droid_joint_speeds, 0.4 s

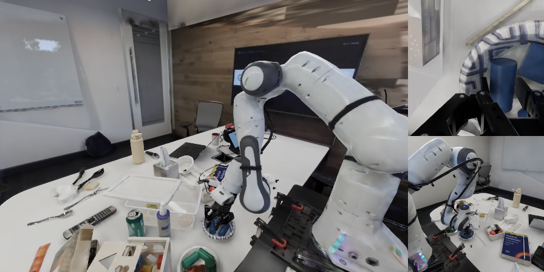R joints -4 55 4 -142 -22 210 -114, 405 99 22, 20 24 -95, -72 -62 -31, 38. Camera 78 553 654, 62 -71 -34, -75 -67 3

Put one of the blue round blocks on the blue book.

[0.00, 0.01, 0.00, 0.01, 0.00, 0.00, 0.00, 1.00]
